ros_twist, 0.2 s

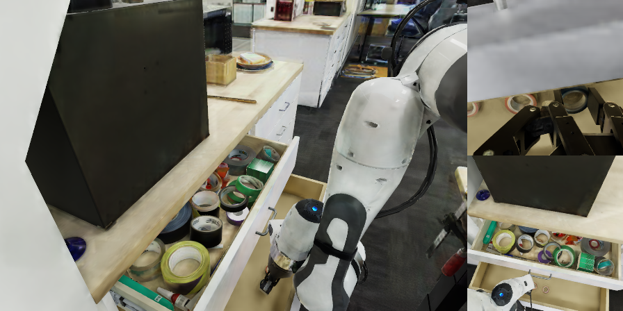R 533 63 -270, 21 0 -98, 18 98 4, 32. Camera 446 483 467, 35 -75 -57, -91 -42 0

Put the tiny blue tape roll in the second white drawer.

twist: {linear: {x: 0.006, y: -0.001, z: -0.029}, angular: {x: 0.00, y: 0.00, z: 0.00}}
gripper: {position: 0.000}
